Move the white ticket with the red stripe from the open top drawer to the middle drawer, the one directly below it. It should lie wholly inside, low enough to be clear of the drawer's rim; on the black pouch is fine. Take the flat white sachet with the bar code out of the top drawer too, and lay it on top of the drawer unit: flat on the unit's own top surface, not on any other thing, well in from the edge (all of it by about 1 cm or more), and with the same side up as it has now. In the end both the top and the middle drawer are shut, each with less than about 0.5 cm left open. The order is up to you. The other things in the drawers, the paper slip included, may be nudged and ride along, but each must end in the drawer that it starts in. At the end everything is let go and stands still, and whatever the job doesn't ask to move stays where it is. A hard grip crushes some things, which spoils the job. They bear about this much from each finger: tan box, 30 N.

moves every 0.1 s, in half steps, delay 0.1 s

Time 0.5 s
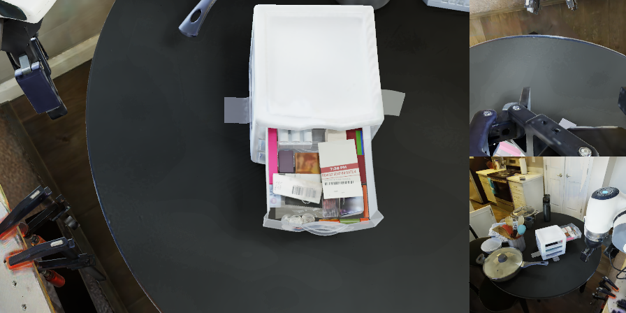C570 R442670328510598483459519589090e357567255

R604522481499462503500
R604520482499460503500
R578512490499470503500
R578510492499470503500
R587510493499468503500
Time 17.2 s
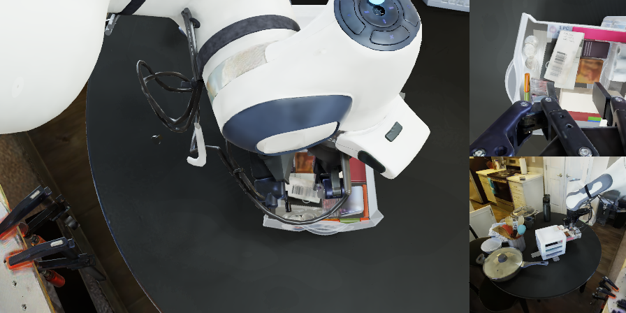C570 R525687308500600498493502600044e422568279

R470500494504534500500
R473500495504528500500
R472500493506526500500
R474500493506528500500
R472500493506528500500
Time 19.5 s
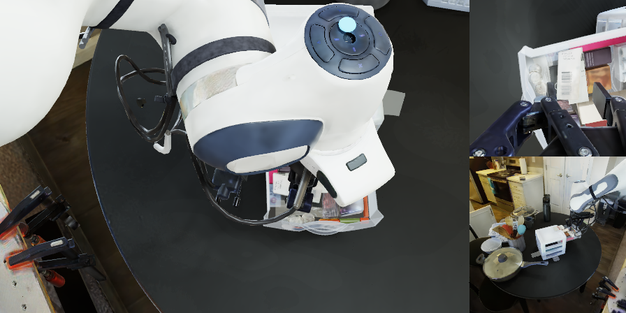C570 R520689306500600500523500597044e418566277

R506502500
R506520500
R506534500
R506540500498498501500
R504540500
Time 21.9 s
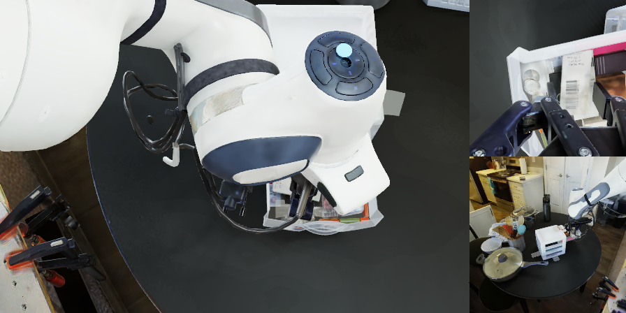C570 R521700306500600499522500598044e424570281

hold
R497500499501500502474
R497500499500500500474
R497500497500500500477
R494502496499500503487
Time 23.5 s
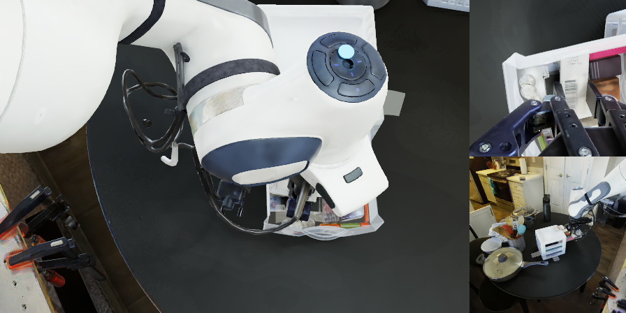C570 R520699306498600500522501597029e423569280

R507406502
R507424502
R508452499
R513470500498500494490
R516478498497500493490
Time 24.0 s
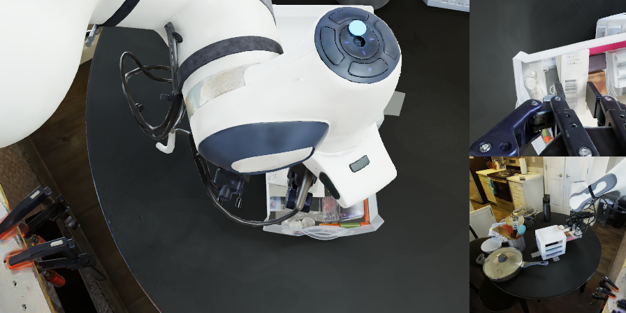C570 R518689306497600501522500597028e418567277

R516480498497500493490
R517480500497500493490
R515482501498500494490
R513488501
R510496503
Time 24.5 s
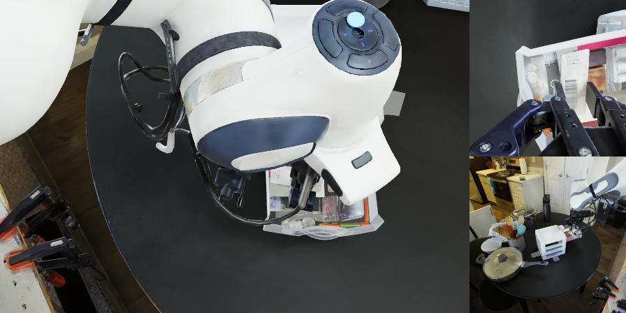C570 R520687305499600500521500598028e418566277

R505502502
R503504503
R503504501
R503504501
R502504499
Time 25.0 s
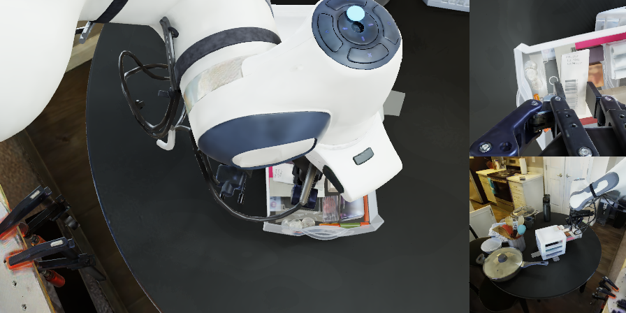C570 R520686306500600500522500598028e417566277

R502504499
R502504499
R503504501
R503504501
R503504501
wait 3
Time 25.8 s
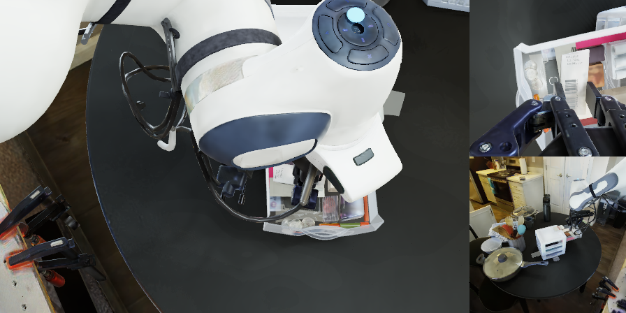C570 R520687306500600499522501598028e418566277

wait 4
R500498523500498500490
R505498547500494500490
R506498574500492500490
R509498593501490502490
R509500599501490502490
R509500599500490504490
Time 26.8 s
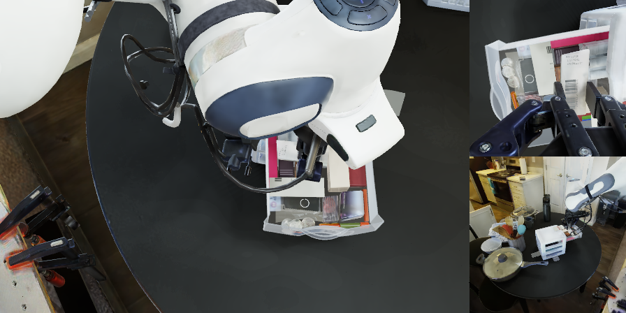C570 R522686316502600500517500599028e419567280

R508500597500490504490
R508498589500490504490
R508498585500490504490
R507498576500492504490
R505498564500494504490
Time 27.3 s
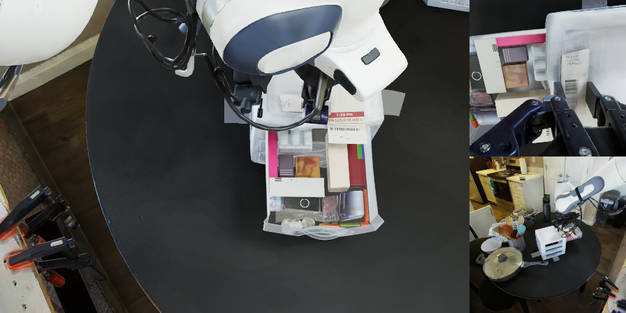C570 R524686333502600500510500600028e424571286

R503500554500494504490
R502504544500496504490
R501504536
R498506529
R498508522
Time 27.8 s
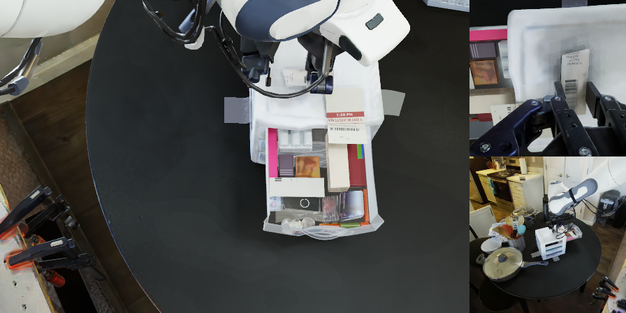C570 R525687343502600501506499600028e427574290

R496508518
R495506515
R494506513
R492508514
R492508514
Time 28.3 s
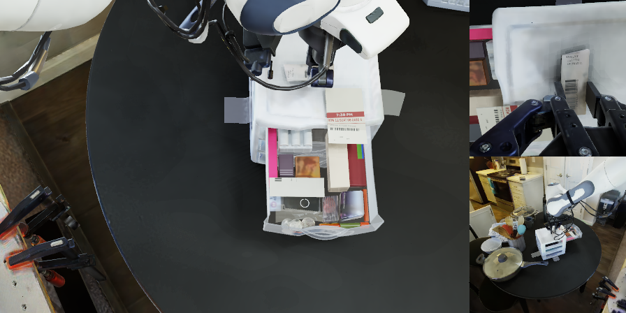C570 R526689346501600500506500600028e428575292

R493506511
R495504508
R494504507
R494504507
R494504507
R493504505
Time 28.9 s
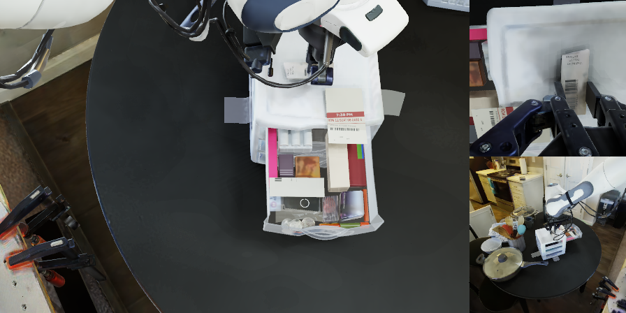C570 R526689347501600500506500600028e429576292

R493504503
R494504500
R495502498
R497502497
R497502497
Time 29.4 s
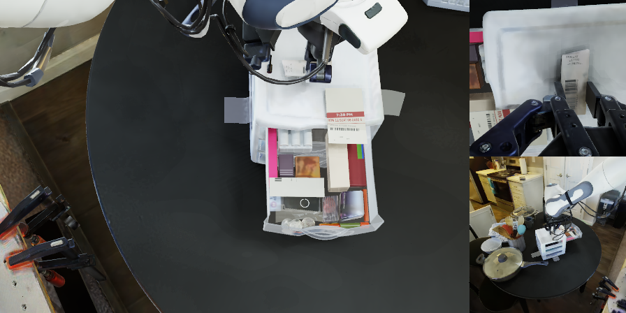C570 R525689347500600500507500600028e429576292

R497502497
R497502497
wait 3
R499500498498498501514
R499500498498498501512
R499484498498498501512
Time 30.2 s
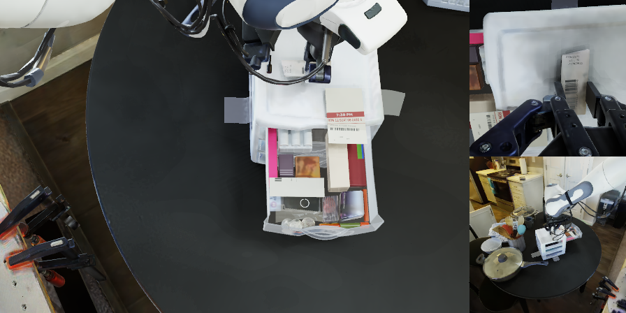C570 R525689347500600500507500600033e429576292

R503464497
R507448478512498498500
R510434458522498496500
R509438433535498496500
R502448414545498496500
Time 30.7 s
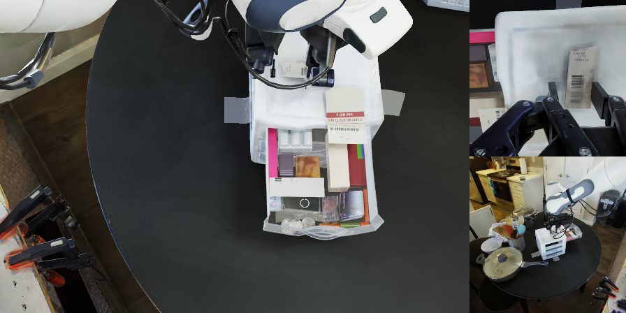C570 R525687344498600502507498600041e429575290

R497460422545498494500
R493468419546498491500
R492470422547496489500
R493472434541498489500
R496472427543498488500
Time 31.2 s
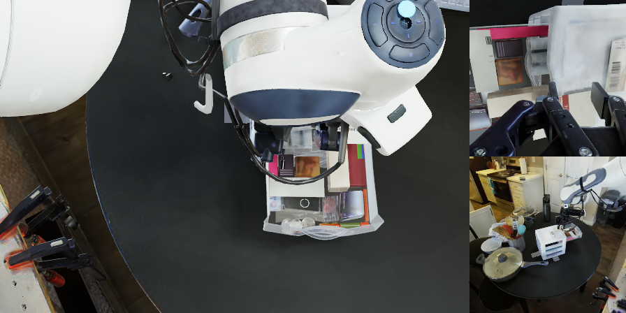C570 R526684328496596527506473596041e425570280

R499470423544500488500
R500470432540500487500
R501470423541500489500
R500468419543498490500
R501468429539498490500
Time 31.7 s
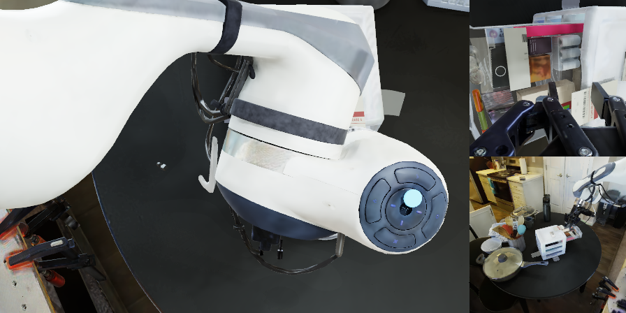C570 R526683314497587549505451587041e423568273

R505474421541500489500
R508482418545500490500
R511486432539502490500
R517500425541502489500
R523508423543502488500
